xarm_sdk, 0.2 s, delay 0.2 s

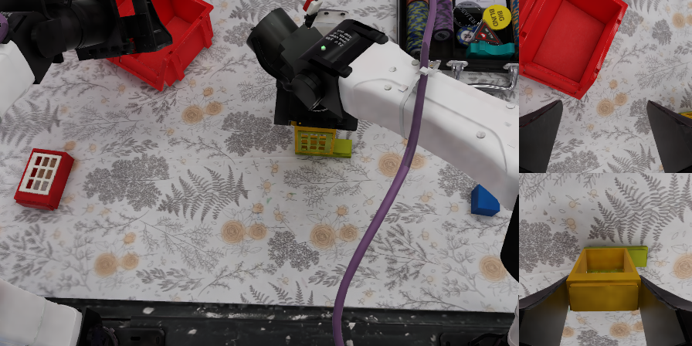R 345 -33 96, 48 -6 -87, -11 -99 0, 64. L 451 236 170, 70 -30 -65, -14 -95 29, 91. Camera 7 -2 705, 37 8 -92, 2 -100 -8
right.set_servo_cartesian([345.5, -32.7, 96.3, 179.8, -29.2, -6.5])
right.set_gripper_position(597)
left.set_servo_cartesian([450.9, 236.2, 170.1, 155.7, -44.8, 9.4])
left.set_gripper_position(850)

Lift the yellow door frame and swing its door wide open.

right.set_servo_cartesian([344.9, -33.0, 125.2, 183.2, -31.8, -8.2])
right.set_gripper_position(567)
left.set_servo_cartesian([450.9, 236.2, 170.2, 155.7, -44.8, 9.4])
